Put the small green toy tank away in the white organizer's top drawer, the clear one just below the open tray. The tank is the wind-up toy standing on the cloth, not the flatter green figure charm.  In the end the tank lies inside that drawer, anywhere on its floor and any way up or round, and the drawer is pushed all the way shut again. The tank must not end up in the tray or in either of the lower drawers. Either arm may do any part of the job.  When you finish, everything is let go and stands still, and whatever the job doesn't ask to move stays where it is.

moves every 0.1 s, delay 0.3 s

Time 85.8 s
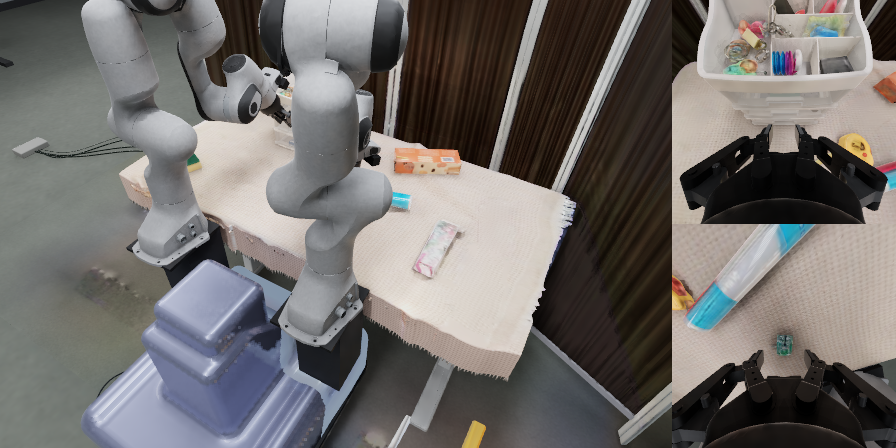C542 R505700489488599491555499417064e499553416 L459682577530581551585502447036e401555493

R498506496 L504504500
R498506496 L504504500
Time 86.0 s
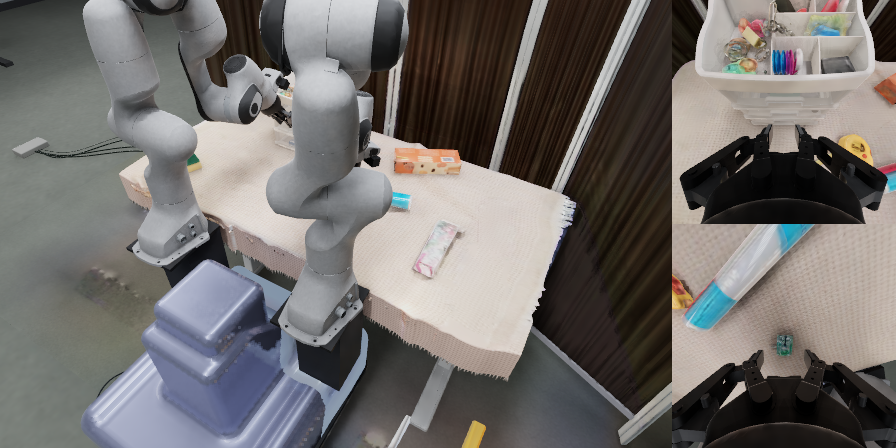C542 R505701489488599491556500417064e499553416 L459682577530581551585501447036e401555494

R498505496 L503503500
R499504497 L501502500
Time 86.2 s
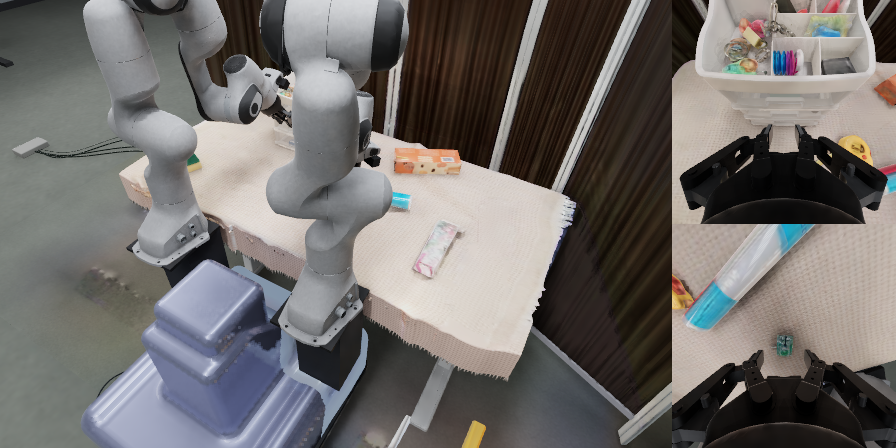C542 R504701489487599492556500417064e500553416 L460683577531581551585500448036e401555494

R499502499
hold
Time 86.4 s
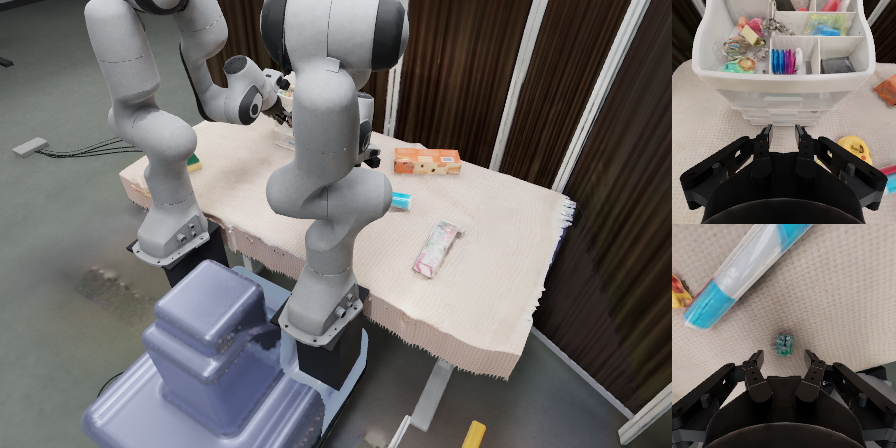C542 R504702488487599491556500417064e500553417 L460683577531581550585500448036e402555495

hold
hold
